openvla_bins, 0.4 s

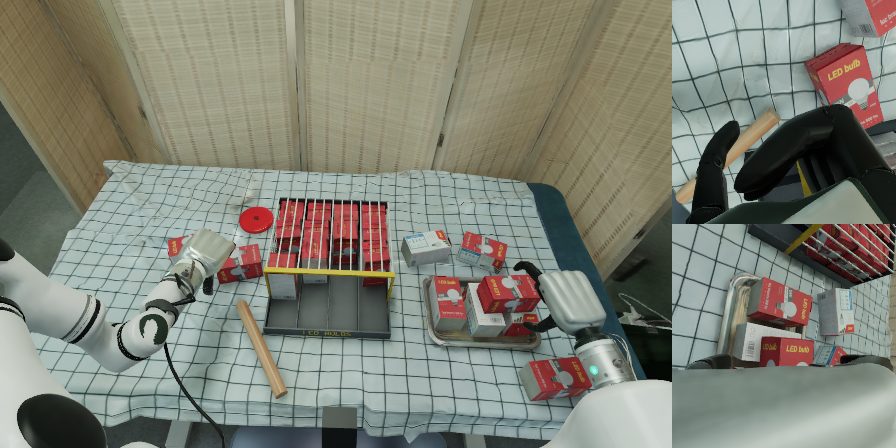R 359 139 747, -46 19 87, -11 -98 15, 96, tips -16 72 137, -24 156 139, -30 84 91, -39 83 66, -55 82 58. L -255 105 843, 1 59 81, 23 -79 57, 82, tips 2 75 138, 15 147 148, 20 81 84, 34 84 73, 49 86 63. Camera 827, 2 -66 -75

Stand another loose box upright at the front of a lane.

128 128 128 128 128 128 255 128 128 128 128 128 128 128 128 128 128 128 128 128 128 128 114 108 155 117 116 76 240 128 127 129 128 128 128 128 128 128 128 128 128 128 128 128
